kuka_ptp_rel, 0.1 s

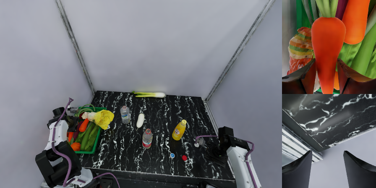R joints -18 66 54 -72 2 -81, 164 -403 127, 9 -7 -99, 89 -45 11, 52. L joints 37 88 67 -39 4 31, 279 529 124, 44 26 -86, 15 -97 -21, 32. Camera -64 42 868, 70 4 -72, 7 -100 1

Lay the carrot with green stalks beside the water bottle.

R: GRIP(52.0)
L: PTP_REL {A1 -0.11, A2 -0.02, A3 -0.21, A4 0.22, A5 -0.22, A6 -0.09}
L: GRIP(0.0)
